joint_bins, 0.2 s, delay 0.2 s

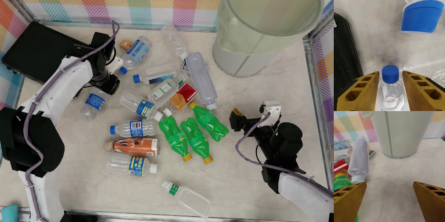R joints 0 90 23 41 -12 2, 388 -272 73, 88 20 -43, 17 -98 -11, 93. L joints -12 132 110 -60 -9 13, 474 235 31, 14 13 -98, -39 -90 -17, 44. Camera 157 -6 753, 30 1 -95, 5 -100 0

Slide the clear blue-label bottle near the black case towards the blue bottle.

128 128 128 128 128 128 255 126 126 126 148 113 133 153
